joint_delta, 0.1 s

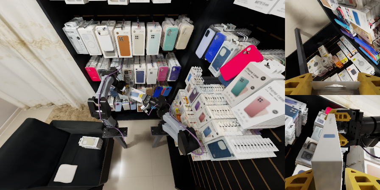R joints 20 41 12 30 -39 -113, 215 -22 541, 51 86 2, -36 19 92, 27. L joints -4 86 87 -77 25 -64, 294 118 533, 18 -44 -88, 80 -46 39, 50. Camera -256 -7 1181, 61 -3 -80, -4 -100 2

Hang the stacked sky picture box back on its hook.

R500500500501500500521 L502500500499503502493
